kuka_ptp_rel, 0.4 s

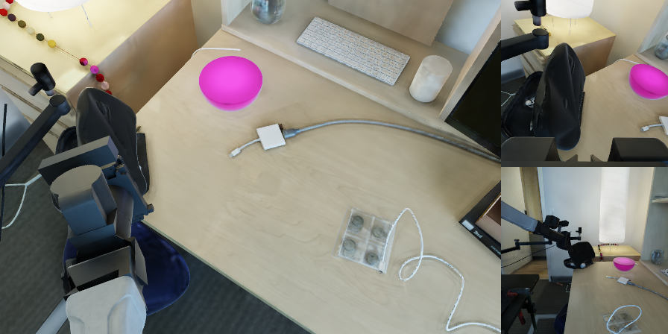R joints 52 93 62 3 7 -7, 307 349 178, 64 61 -47, 74 -65 16, 15. Camera 152 23 774, 43 26 -87, 51 -86 0

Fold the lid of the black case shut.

PTP_REL {A1 -5.37, A2 10.96, A3 15.36, A4 -6.33, A5 -11.48, A6 1.97}
GRIP(0.0)
